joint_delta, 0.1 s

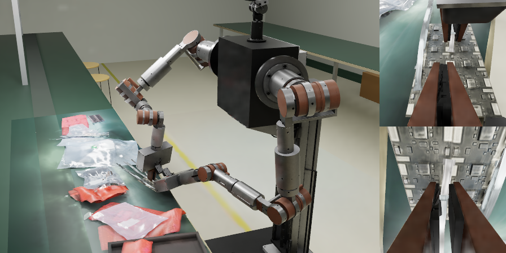R joints -41 80 19 -92 42 110 -31, 435 -179 23, 10 -23 -97, 92 40 0, 6. L joints -82 -99 151 -94 17 34 -7, 416 -105 24, 34 -81 -47, -92 -38 -1, 0. Torso joints 542. Base. Camera 842 1458 858, -31 -89 -34, -94 33 0

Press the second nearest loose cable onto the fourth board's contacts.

R500500500500500499500522 B500500500
